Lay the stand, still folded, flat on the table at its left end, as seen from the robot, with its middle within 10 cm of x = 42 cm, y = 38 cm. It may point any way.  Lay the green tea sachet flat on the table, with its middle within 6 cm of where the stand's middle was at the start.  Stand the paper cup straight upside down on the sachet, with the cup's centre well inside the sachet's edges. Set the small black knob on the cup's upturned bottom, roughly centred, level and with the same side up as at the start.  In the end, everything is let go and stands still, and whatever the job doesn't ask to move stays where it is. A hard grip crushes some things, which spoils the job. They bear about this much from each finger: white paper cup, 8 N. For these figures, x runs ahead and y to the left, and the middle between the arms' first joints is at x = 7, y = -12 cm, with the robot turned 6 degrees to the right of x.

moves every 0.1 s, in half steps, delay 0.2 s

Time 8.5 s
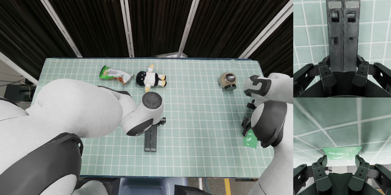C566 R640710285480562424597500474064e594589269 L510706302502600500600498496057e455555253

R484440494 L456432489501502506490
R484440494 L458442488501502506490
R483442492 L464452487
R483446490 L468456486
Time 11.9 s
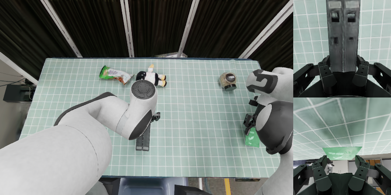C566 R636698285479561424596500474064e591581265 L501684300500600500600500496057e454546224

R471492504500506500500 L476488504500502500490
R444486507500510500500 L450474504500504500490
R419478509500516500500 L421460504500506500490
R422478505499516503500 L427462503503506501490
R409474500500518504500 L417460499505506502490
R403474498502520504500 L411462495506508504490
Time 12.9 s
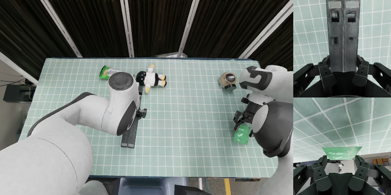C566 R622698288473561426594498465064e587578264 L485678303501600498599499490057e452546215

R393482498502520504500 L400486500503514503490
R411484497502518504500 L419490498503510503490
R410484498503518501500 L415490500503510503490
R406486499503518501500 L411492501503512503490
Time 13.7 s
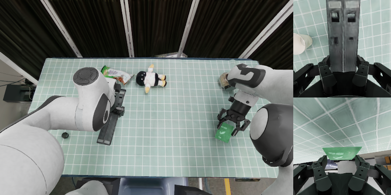C566 R599697290463560429588498453064e582573262 L462676306503600499598497481057e450546211

R398484500504522500500 L402494499502516506490
R416484497503518501500 L418494496502512506490
R414484498503518501500 L416494493502512506490
R410484498503518501500 L414496491502512506490
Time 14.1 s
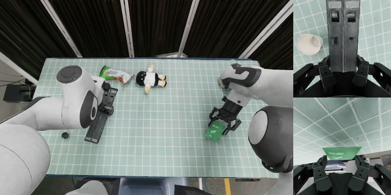C566 R588697291459561432585498447064e580571260 L451676307502600499597498475057e448546211

R400486500503520501500 L403496492502514506490
R418486496503516501500 L422496490502510504490
R414484498503516501500 L419498489502510504490
R410484498503518501500 L418498487502512504490
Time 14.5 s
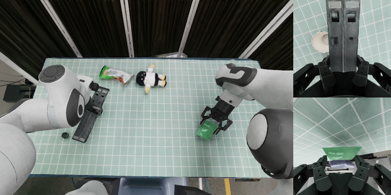C566 R577697293454560435581499442064e578569259 L439676308502600499596498471057e447545212

R400484500503520501500 L407498486501514506490
R420484497503516501500 L425500489500510504490
R418482496503516501500 L422500490500510504490
R412482499503518501500 L418500492500512504490
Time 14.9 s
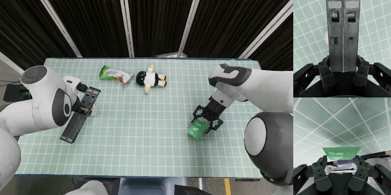C566 R566697294450561438577499437064e575568258 L427676306502600500594498467057e446545212

R402482499502522499500 L405500493500514504490
R421484495502518499500 L424500496502510504490
R420484495502516499500 L420500497502510504490
R416482497502518499500 L417502499500512504490
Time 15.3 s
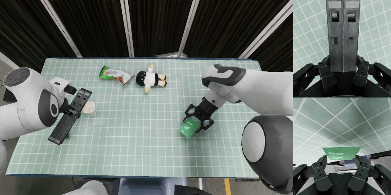C566 R557697295446561441573499432064e573567257 L417675305502600500593499463057e444545212

R404482500503520501500 L405502497500514504490
R422482496502516499500 L422502501500510504490
R420482495502516499500 L419510500500512504490
R415482495502518499500 L417516499500512504490
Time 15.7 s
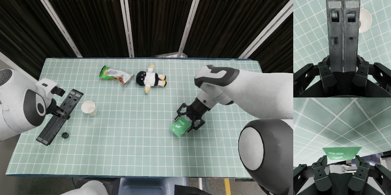C566 R544697297442561445568499427064e570565256 L404675303502600500591498459057e442545214

R405482497502520499500 L406520499500514504490
R426484495500516500500 L424518500500512504490
R423484494500516500500 L430538504500510504490
R420484497500518500500 L437556505500510504490
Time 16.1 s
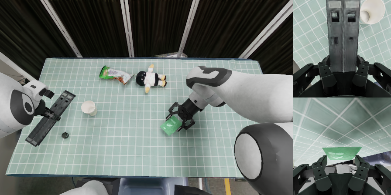C566 R533697298439561450563499423064e567564255 L394677302502600500589498455057e438545219

R408484498500522500500 L437574505500508504490
R429484496502516499500 L450562506500506504490
R431498492502514499500 L459570507500504504490
R434514494502514499500 L468578512
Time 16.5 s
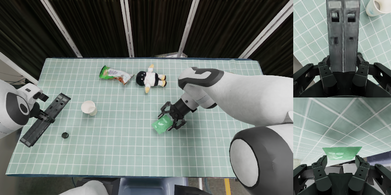C566 R522697299436561454558499419064e565564254 L385683302502600500587498451057e434546226

R430524495500516500500 L472586512503504503490
R443524494498514501500 L476572510
R452532495498510501500 L477568508
R463534496498510501500 L480558509
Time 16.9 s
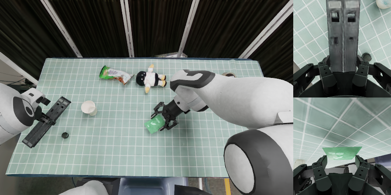C566 R513699300434562458554500416064e562564254 L381694302501600500587499450057e429549236

R470534500498508501500 L483552512
R472530501499508503500 L485546511
R476522504 L490534511
R480516504 L492528512
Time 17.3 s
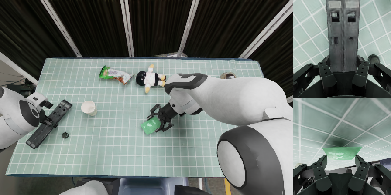C566 R509705299433562459551499414064e561567257 L379702301501600499587499450057e425552244

R483512505 L494524511
R485510504 L494522511
R485508504 L496520511
R485508504 L496520511
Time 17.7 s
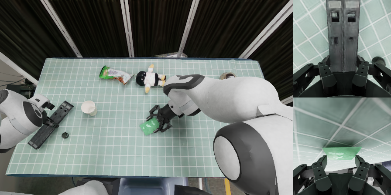C566 R508708299433562460549497413064e560569259 L379707301501600499587498450057e423554248

R485510504 L496520511
R486506504 L496516511
R486504502 L495510509
R486500502 L495506509
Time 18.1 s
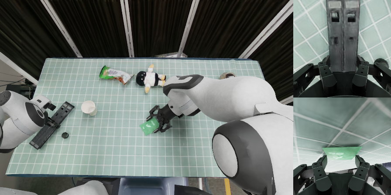C566 R508709299433562460549497413064e560570260 L379710302501600499587498450057e422556251

R486500502 L495504509
R486500502 L495504509
R486500502 L495504509
R487500501 L497504508
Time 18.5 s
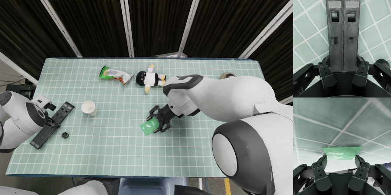C566 R508710299432562460549498413064e560570260 L379710302501600499587499450057e421556251

R492500501 L500504504
hold
hold
hold
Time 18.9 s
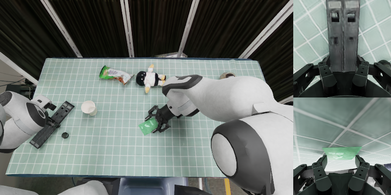C566 R506710299431561461549499413064e560570260 L378710303500600500586500450057e421556252

hold
hold
R503498501500500500514 L500502500498502501528
R502498499500500500514 L502500499498502501528
R504458500505498502511 L507454501498496501528
